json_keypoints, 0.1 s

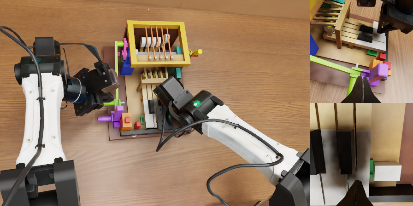R 315 -25 71, 14 1 -99, 5 -100 -1, 0. L 353 155 165, 4 -78 -63, -96 -20 18, 0. Camera 140 206 860, 27 -23 -93, -6 -97 23
{"right": {"points": [298.2, -26.3, 190.0, 314.9, -14.7, 71.3, 315.8, -34.7, 71.2]}, "left": {"points": [348.0, 248.6, 240.5, 343.6, 153.5, 166.9, 362.8, 157.5, 163.3]}}

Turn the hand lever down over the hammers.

{"right": {"points": [300.0, -24.4, 206.2, 316.5, -13.7, 87.3, 317.3, -33.6, 87.3]}, "left": {"points": [348.4, 233.8, 228.5, 343.4, 138.3, 155.3, 362.5, 142.5, 151.2]}}
